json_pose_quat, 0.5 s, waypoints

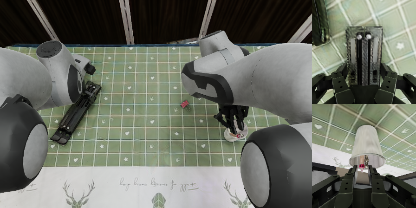R 400 -296 109, -61 -39 -69, 54 -84 0, 22. L 523 277 24, 0 1 -100, -39 -92 0, 60. Camera 163 -37 871, 38 3 -93, 5 -100 -1
{"right": {"position": [0.400, -0.296, 0.109], "rotation": [0.109, 0.882, 0.260, -0.377], "gripper": 0.022}, "left": {"position": [0.523, 0.277, 0.024], "rotation": [0.003, -0.980, 0.200, 0.001], "gripper": 0.060}}

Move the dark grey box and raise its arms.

{"right": {"position": [0.404, -0.293, 0.121], "gripper": 0.021}, "left": {"position": [0.522, 0.274, 0.063], "rotation": [0.003, -0.980, 0.199, 0.001], "gripper": 0.020}}
